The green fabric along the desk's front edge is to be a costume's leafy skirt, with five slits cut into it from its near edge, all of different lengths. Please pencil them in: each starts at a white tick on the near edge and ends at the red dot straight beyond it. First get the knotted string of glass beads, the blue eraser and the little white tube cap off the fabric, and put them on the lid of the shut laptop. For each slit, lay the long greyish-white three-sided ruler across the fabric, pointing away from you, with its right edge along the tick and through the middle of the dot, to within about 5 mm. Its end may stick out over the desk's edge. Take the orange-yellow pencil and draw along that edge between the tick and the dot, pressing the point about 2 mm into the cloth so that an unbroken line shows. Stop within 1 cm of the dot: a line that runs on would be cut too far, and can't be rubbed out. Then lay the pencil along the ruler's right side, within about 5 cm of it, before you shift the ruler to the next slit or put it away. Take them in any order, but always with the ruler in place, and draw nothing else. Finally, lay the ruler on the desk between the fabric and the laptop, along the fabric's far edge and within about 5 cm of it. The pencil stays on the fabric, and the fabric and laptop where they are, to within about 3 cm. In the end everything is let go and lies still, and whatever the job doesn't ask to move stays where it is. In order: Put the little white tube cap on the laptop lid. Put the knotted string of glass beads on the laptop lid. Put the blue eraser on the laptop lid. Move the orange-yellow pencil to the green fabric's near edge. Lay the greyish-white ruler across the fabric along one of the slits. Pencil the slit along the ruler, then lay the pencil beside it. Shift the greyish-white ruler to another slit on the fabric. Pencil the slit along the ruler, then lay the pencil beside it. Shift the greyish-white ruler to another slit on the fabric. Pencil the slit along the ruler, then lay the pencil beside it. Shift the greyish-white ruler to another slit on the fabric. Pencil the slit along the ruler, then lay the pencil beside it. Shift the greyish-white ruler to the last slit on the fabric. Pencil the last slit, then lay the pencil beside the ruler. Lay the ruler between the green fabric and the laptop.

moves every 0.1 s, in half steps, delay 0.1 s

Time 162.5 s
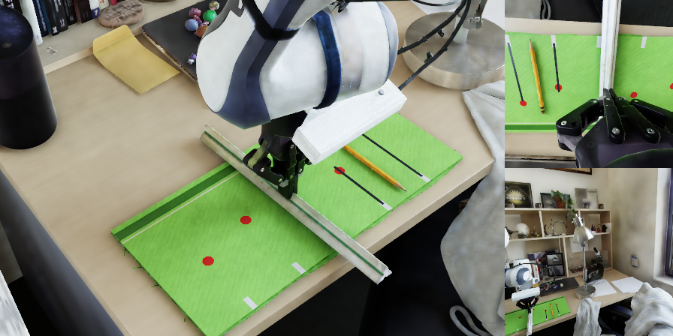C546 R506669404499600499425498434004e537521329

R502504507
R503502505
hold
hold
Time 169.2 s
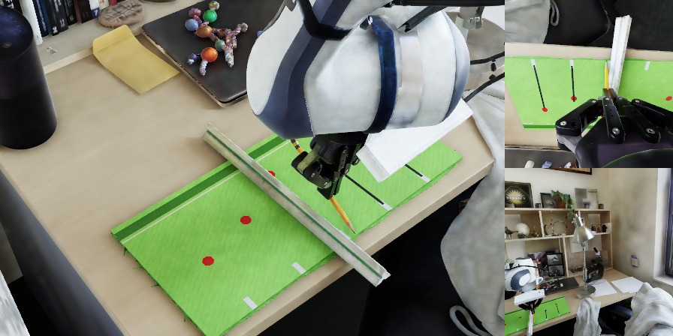C546 R518663399491599509425499434006e543515319

R493502502503504503494
R490504506503504503494
R487504509503504503494
R487502511505504504494
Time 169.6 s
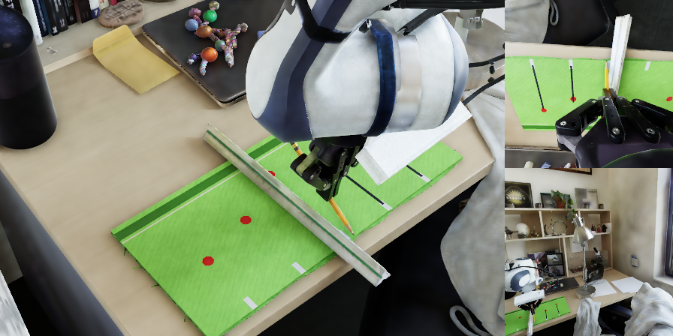C546 R518664399491599509425499433006e543515320

R489502511505504504494
R490500507506504502494
R492498506504506501494
R492498506504506501494
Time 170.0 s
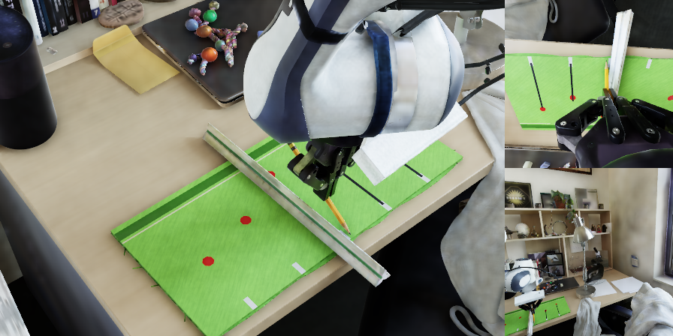C546 R517665400491599509426499433006e542516321

R495498505504506501494
R497498503504506501494
hold
hold
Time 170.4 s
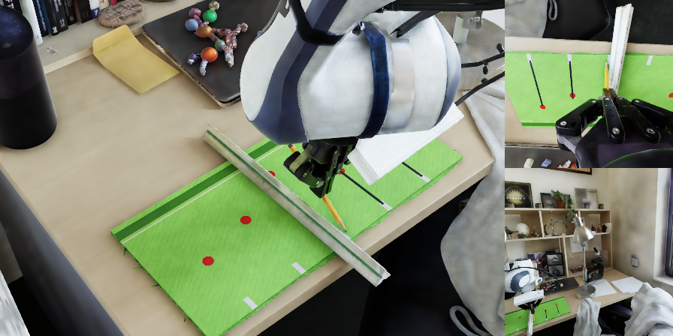C546 R516664401491599511425500434006e542516321

R501500496
R502500494
R504500495
R504500495
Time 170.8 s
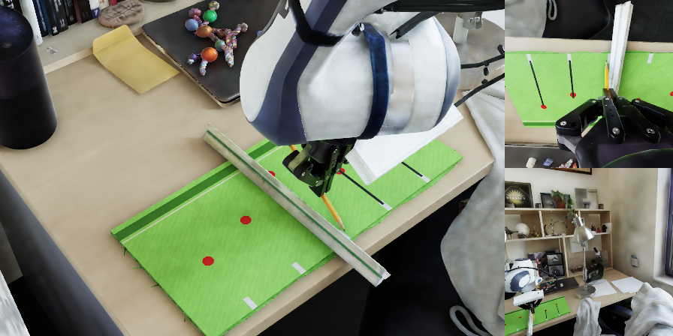C546 R516664401490599511424500435006e542516321

R504500495
R504500495
R503498497
hold
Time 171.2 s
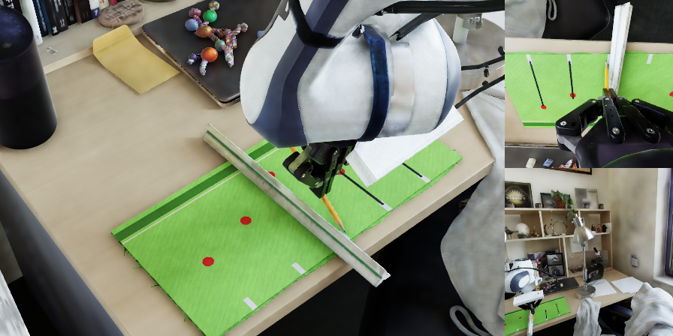C546 R516665401491599511424500435006e542516321

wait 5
R499500502
R496504505
R493508509
R492512512
R489514516
R486516519
